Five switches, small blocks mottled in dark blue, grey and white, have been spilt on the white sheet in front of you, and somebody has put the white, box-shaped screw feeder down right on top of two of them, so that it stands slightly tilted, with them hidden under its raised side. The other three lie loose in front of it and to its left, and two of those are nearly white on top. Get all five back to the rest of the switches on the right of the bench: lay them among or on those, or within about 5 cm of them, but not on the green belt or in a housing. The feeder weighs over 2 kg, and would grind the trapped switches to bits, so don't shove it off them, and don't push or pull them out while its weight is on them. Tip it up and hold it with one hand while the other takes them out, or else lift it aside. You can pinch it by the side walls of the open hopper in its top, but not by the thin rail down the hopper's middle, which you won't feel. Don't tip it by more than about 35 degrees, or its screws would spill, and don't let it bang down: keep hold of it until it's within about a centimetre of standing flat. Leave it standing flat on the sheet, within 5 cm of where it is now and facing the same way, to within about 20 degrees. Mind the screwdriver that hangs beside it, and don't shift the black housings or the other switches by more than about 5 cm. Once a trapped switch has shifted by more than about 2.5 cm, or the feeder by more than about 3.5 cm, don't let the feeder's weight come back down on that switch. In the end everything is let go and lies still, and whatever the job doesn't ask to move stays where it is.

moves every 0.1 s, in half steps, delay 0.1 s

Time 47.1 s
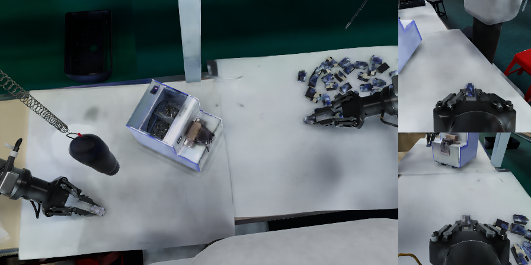C573 R578718324424565499498499600023e650620253 L446719266572565476470499405017e378625205

hold
hold
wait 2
R501494499 L501494499
R501486499 L501486499
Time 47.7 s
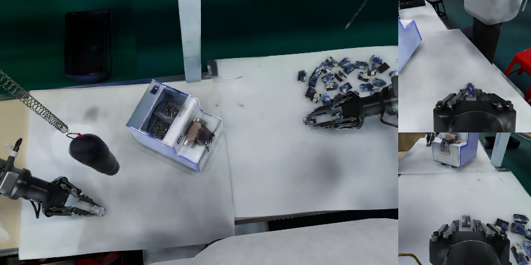C573 R578719324424565499498499600030e650620253 L446719266572565476470499405017e378625205

R496474499 L510476499
R489464497 L520468500500496500490
R482468490501498501516 L527474501500492497490
R477478486501498501516 L530482499500492497490
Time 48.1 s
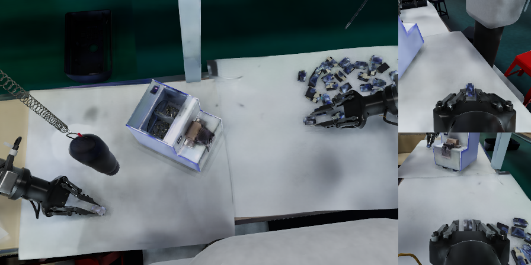C573 R577714323424565499498500600032e651621249 L448715266572565478472499404017e379626202

R476484484500498500511 L530486499501492499490
R482486490 L524488499501494499490
R480488489 L524492499500494500490
R479494484 L528496500500492500490
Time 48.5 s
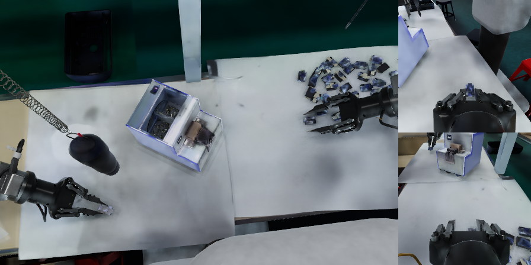C573 R573712320424565498497500600045e652623245 L453714267574565483479499402017e379626198

R475494483 L533496499501492499490
R475494483 L531496497500492497490
R480494489 L525498494499494499490
R480494489501498501500 L525498494499494499490
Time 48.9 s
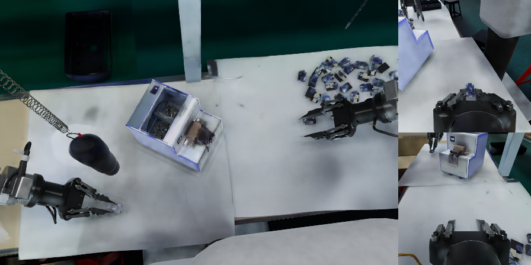C573 R568711316424565497497500600045e653624242 L459714267575565488484499401017e380626196

R477496486 L528498497499492499490
R475496483 L530498496499490499490
R475494483501498499500 L531498494499490499490
R480494489 L527498493499494499490
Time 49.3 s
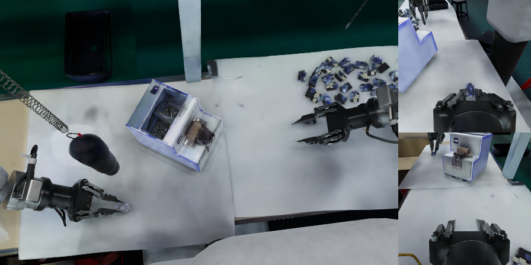C573 R564711312424565497496500600045e653626240 L464714268576565493492499400017e380626194

R479494487 L525496494500494500490
R479496484501498501500 L528498497500492500490
R475494483 L531496494499492499490
R476496484 L533498493499492499490
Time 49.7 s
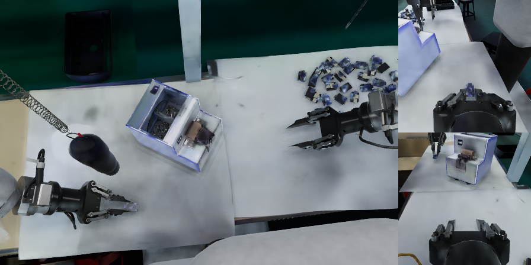C573 R560711310424565496495499600045e653626239 L468714268576565498498499400017e381626192

R480498486 L525498494499494499490
R480498486 L527498493499494499490
R479498482500498500500 L528498497499492499490
R477496480 L533496493499492499490
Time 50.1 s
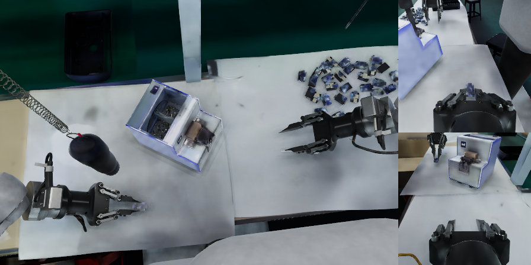C573 R556711307424565496494499600045e654627238 L472714268576565502503499400017e381626191

R476498482 L531496494500492497490
R480498486 L527496493500494497490
R480498483500498500500 L523500494499494499490
R480500483 L524502496499494499490
